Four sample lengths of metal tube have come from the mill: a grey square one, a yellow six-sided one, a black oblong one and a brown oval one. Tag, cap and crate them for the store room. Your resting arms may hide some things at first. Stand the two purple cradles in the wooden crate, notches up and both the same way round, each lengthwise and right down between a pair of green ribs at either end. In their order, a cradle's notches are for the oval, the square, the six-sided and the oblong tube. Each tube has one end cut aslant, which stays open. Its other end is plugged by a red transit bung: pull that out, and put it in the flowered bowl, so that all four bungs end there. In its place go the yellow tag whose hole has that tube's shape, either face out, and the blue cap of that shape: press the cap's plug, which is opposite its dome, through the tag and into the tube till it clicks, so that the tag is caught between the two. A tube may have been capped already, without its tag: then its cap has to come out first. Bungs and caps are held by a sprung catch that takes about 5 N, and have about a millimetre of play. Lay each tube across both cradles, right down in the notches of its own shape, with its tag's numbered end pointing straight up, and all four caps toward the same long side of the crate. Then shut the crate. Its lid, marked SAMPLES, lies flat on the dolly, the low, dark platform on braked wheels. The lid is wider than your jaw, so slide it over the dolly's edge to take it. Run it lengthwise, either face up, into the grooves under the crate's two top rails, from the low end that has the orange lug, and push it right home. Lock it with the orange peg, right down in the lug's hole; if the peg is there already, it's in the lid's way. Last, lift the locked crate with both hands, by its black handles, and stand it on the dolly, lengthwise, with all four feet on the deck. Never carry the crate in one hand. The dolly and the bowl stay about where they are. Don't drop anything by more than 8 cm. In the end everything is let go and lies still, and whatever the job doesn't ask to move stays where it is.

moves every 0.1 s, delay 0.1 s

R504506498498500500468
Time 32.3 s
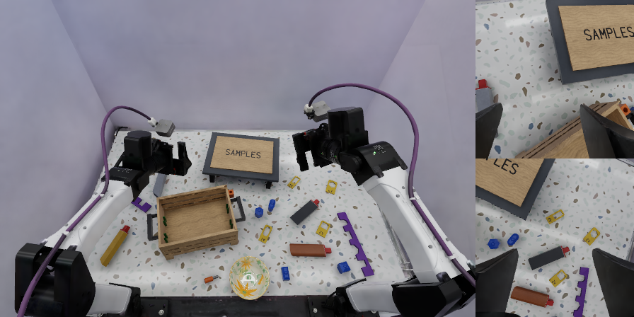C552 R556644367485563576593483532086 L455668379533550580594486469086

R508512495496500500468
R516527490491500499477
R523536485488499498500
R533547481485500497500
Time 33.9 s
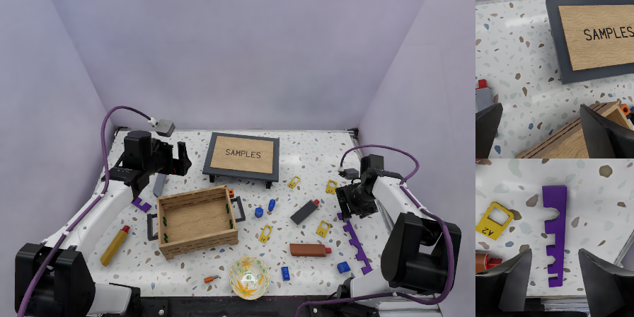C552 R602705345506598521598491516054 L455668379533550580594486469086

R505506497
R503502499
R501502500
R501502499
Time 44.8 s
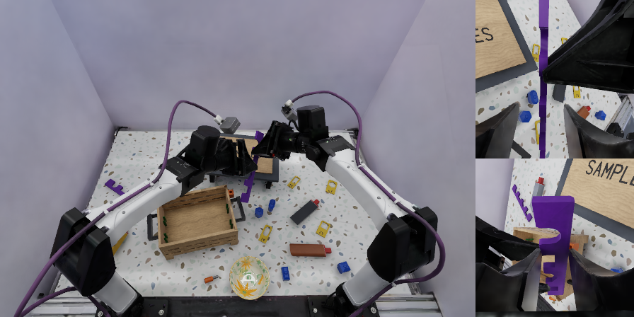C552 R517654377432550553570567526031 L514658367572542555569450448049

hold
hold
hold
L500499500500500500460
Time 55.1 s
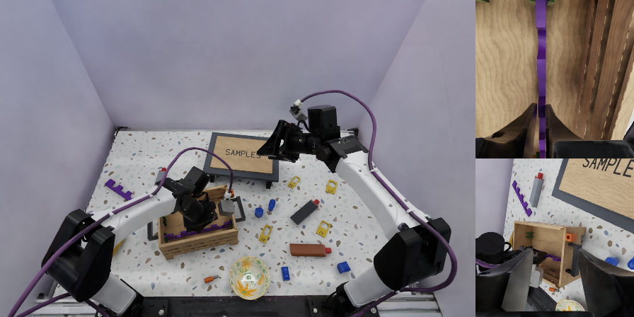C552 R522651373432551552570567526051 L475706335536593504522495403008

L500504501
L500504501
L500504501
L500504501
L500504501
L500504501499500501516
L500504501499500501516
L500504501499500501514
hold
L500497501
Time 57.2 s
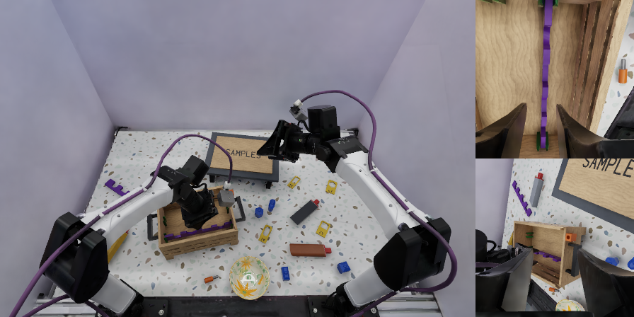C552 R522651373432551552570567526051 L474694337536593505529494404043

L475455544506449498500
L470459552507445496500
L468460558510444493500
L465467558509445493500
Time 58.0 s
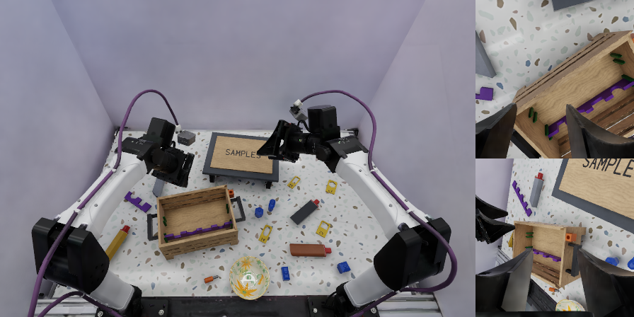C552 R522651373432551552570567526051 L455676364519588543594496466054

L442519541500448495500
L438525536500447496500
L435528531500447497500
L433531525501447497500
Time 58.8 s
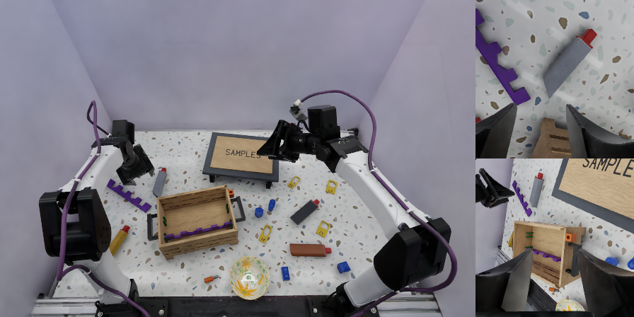C552 R522651373432551552570567526051 L417694377486591538581489558054

L448534494496469502500
L462525494497478502500
L472518494497485503500
L483512496498490503500
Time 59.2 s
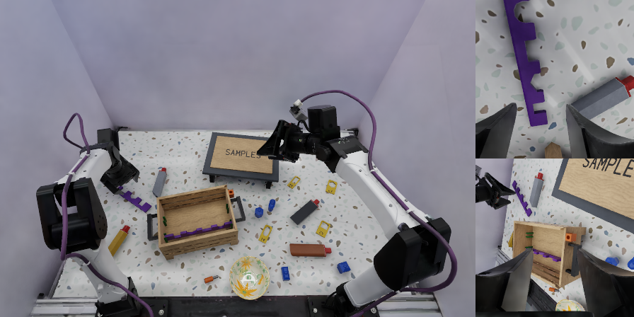C552 R522651373432551552570567526051 L403704375478593528562491578054

L489508498499493504500
L492506499499495504500
L493506498499496504500
L493505498499496504500
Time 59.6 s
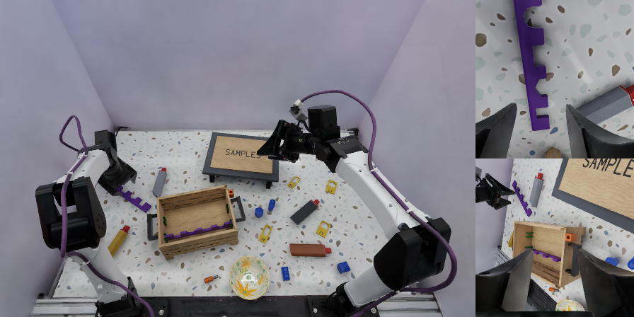C552 R522651373432551552570567526051 L402705375478594527559491580054

L493505498499496504500
L494504498499496503500
L496503499499497502500
L498502500
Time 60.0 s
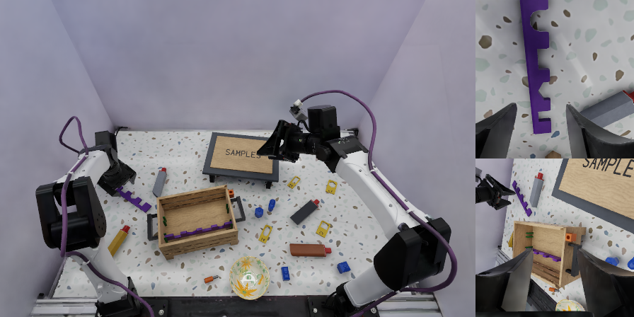C552 R522651373432551552570567526051 L400706374474593526557493582054

hold
hold
hold
hold
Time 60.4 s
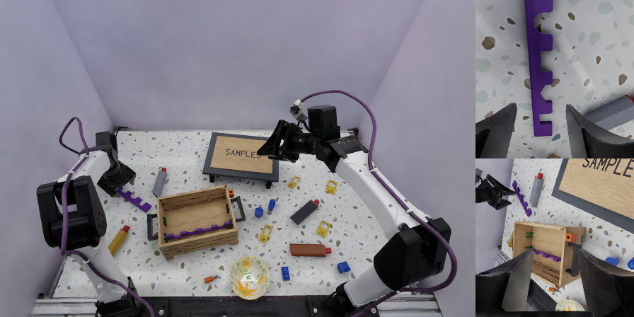C552 R522651373432551552570567526051 L400707374473593525556494583054

hold
L500503501
L499507502498500499500
L497515503497500499500
L496520505496500499500
L495516507497499499500
L493510510499499500500
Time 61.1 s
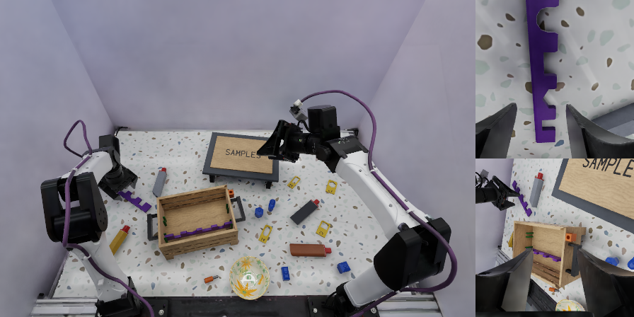C552 R522651373432551552570567526051 L400713373475595519556498583054

L492503512501499500500
L492501512
L492501510501499500500
L493502509
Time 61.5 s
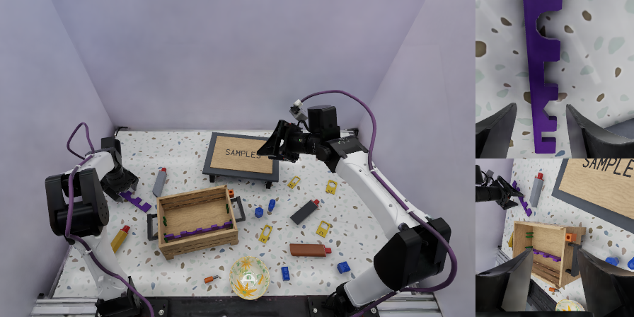C552 R522651373432551552570567526051 L399717373475595516555500584054

L494502509501499500500
L494502508
L495500509501499500500
L495497509
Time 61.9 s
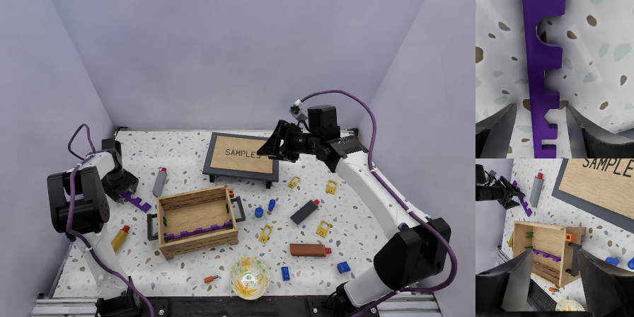C552 R522651373432551552570567526051 L398719374476596515555501584054

L495497508
L496497505
L496497505
L496497505
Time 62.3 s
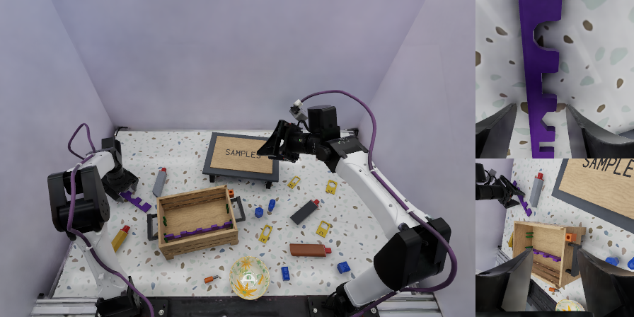C552 R522651373432551552570567526051 L398719375475596515554501584054

L497497504
L498497502
L500497501
L501498500
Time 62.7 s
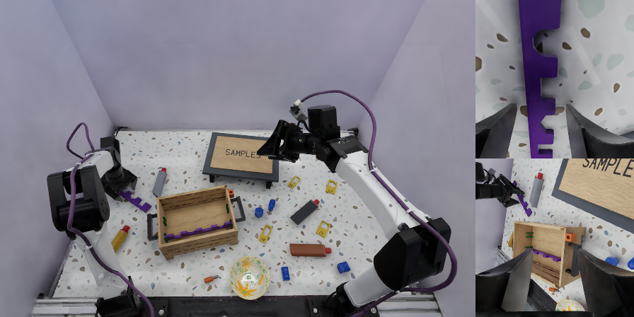C552 R522651373432551552570567526051 L397719376475596516554500584054

hold
hold
hold
L501499499500500500460
L501499500500500500460
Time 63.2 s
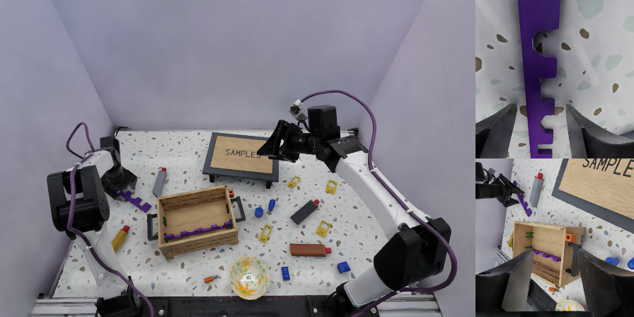C552 R522651373432551552570567526051 L397719376475596516554500584049

L501499500500500500460
L501499500500500500470
L501499500500501500470
L501499500500501500470
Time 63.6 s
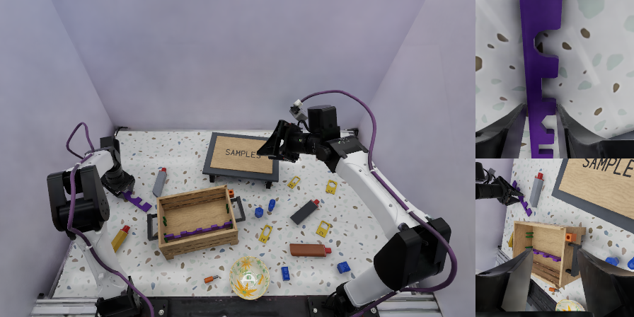C552 R522651373432551552570567526051 L397719376475596516554500584032

R492491503499502507520 L501496499
R484482507498503515520 L501493498499500500490
R472460512494504531514 L504486501500500499490
R461440514491503545500 L508478505502501498490
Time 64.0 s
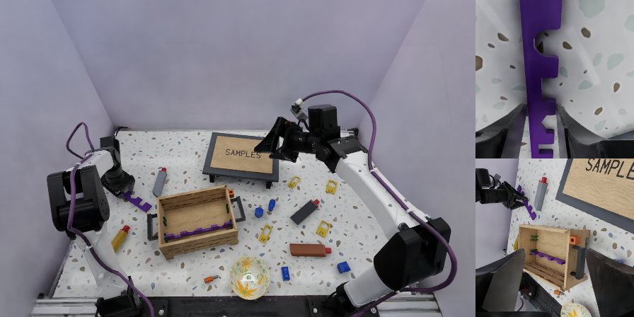C552 R521649374430547554566571523071 L397719376475596515554501584032

R456425507485497556500 L521469518509500491490
R455417498481491561500 L536462529515500484490
R460430487478485555500 L556450547524502476490
R466444480478482546500 L572439561531504471490
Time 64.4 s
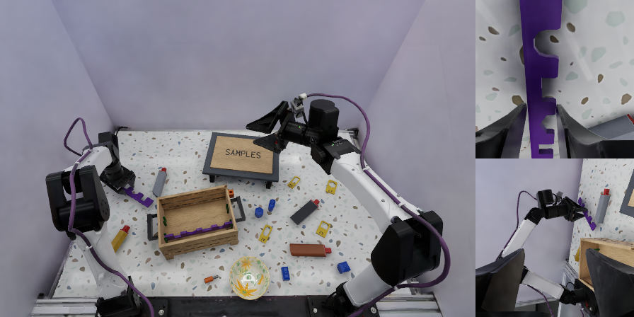C552 R510633379416517552526596509071 L400714379482597519552493585032

R475466479481482533500 L582429565534507468490
R482483482484485523500 L587423565536509467490
R487496488488489513500 L586419555533511467490
R490503492492492507500 L585416545531513467490
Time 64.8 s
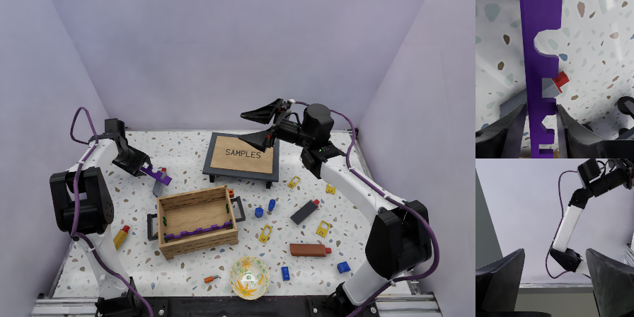C552 R503624375408497540493599491071 L420701395508590543548459577032

R493503494496495503500 L584410534529516468490
R494503495498496502500 L583406526528518468490
R495502496499497501500 L583401515527521468490
R495502496 L583397506526523468490
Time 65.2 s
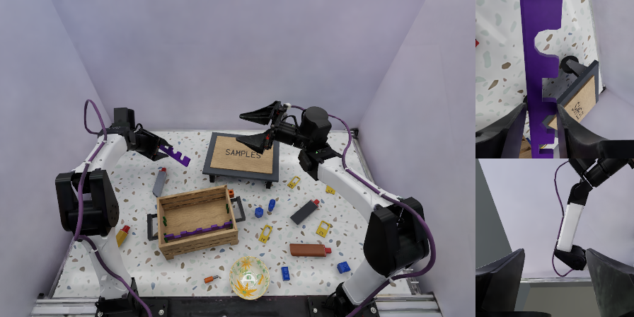C552 R502624374407495537489598487071 L442684405536574557540433562032

R495503497 L581396493524525469490
R495503497 L579394484523527469490
R496504497 L575393472521529470490
R497503499 L571393464521531471490
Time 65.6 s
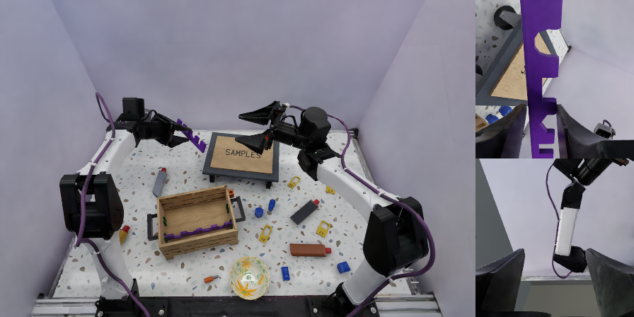C552 R502624373407494535489598486071 L463664406563552558529415545032

L563399457520532475490
L558405451519531478490
L547417453518527483490
L538429455516524486490
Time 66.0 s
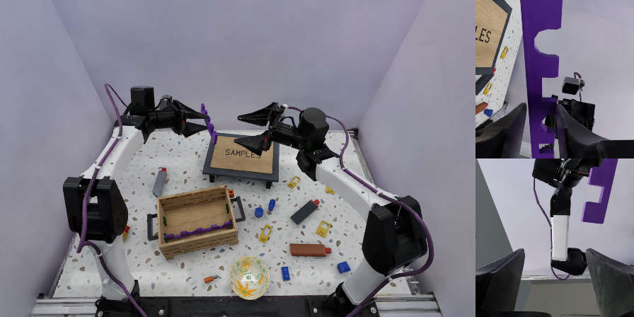C552 R501625373406495535489598486071 L481643399584530545517406530032

L527442463515518490490
L519453470513514493490
L512464477512510495490
L508469481511508496490
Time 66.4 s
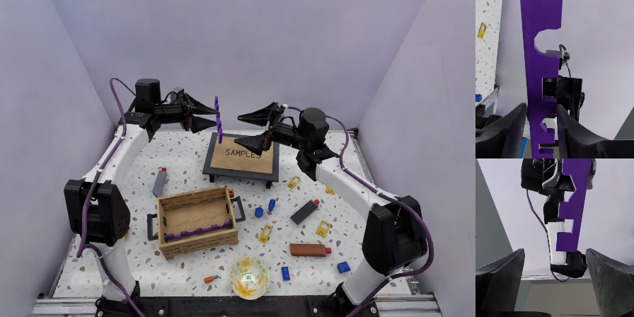C552 R501625373406495535489598486071 L489633393591521536513404523032

L506472482510507497490
L506473483510506497490
L506473483510506497490
L506474483510506497490
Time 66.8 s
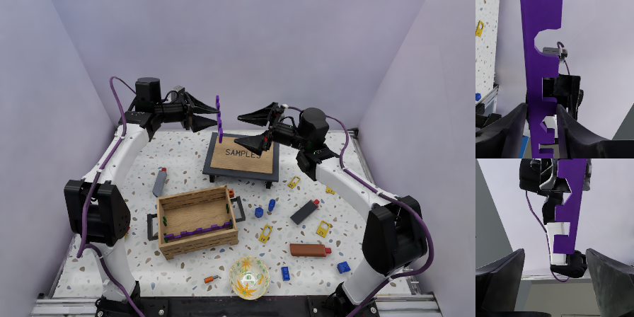C552 R501625373406495535489598485071 L489632392592520535513403522032

L505476485509505497490
L504482489507504498490
L502492495504502499490
L500502501
